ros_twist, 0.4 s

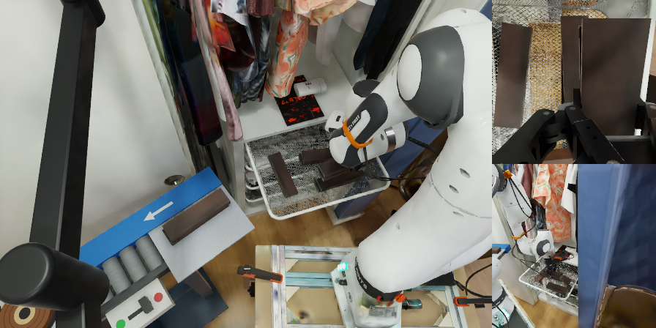R -8 -350 19, -15 7 -99, -32 94 12, 46. Camera 322 146 968, 1 -45 -89, -100 -2 0

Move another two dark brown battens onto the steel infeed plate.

twist: {linear: {x: 0.000, y: 0.001, z: 0.000}, angular: {x: 0.00, y: 0.00, z: 0.00}}
gripper: {position: 0.006}
